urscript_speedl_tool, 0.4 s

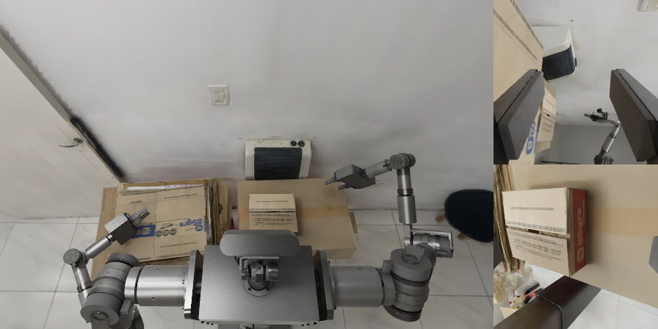R 379 1159 576, -57 82 9, 82 57 -2, 80. L -469 1175 457, 70 9 71, 8 -100 5, 36. Camera 1438, -1 86 51, 100 2 0

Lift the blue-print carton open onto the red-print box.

speedl(in_tool([0.000, 0.000, 0.000, 0.00, 0.00, 0.00]), a=5) # right
rq_move(0) # right
speedl(in_tool([-0.232, -0.013, -0.161, -0.31, 0.62, -0.03]), a=5) # left
rq_move(138) # left
